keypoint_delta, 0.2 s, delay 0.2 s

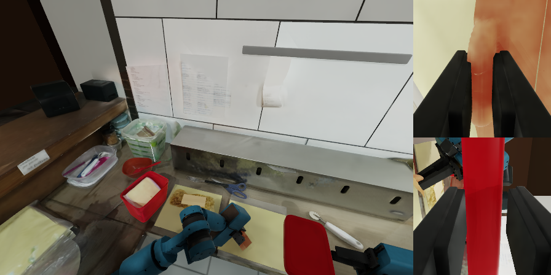R 359 531 207, -96 0 28, 0 -100 -1, 19. L 127 644 331, 55 79 29, -70 62 -36, 8. Base. Camera 689, 0 58 81, 100 -1 0

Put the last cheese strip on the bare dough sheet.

R500500500500488500500512500 L518509509506495502494505496
